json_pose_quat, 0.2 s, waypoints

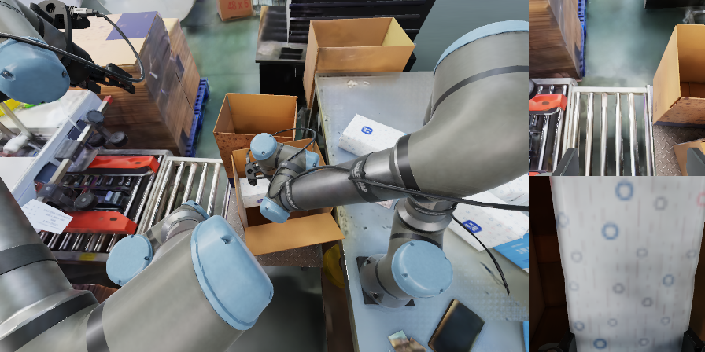R 352 -19 335, 19 -13 -97, 96 21 16, 77. L 373 405 760, 50 0 -86, -1 -100 -1, 87. Camera -106 -8 1102, 54 5 -84, 3 -100 -4
{"right": {"position": [0.352, -0.019, 0.335], "rotation": [0.117, 0.630, 0.768, 0.010], "gripper": 0.077}, "left": {"position": [0.373, 0.405, 0.760], "rotation": [0.002, -0.965, 0.004, -0.261], "gripper": 0.087}}

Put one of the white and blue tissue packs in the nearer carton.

{"right": {"position": [0.360, -0.019, 0.261], "rotation": [0.138, 0.630, 0.763, 0.033], "gripper": 0.040}}
